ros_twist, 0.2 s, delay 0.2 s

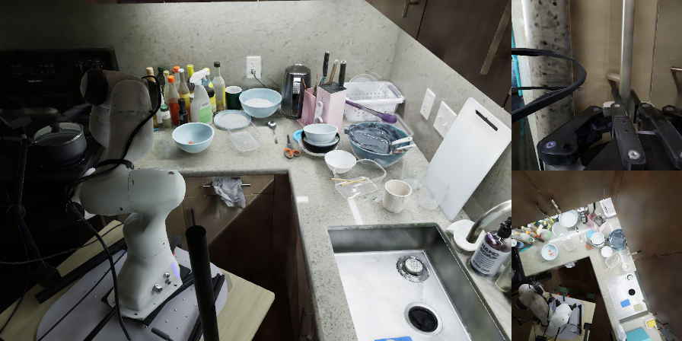R 316 463 -90, 82 32 -47, -42 -23 -88, 13. Camera -475 -581 919, 71 35 -61, 45 -89 0

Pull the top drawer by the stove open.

twist: {linear: {x: -0.117, y: -0.067, z: 0.000}, angular: {x: -0.31, y: 0.53, z: 0.01}}
gripper: {position: 0.000}
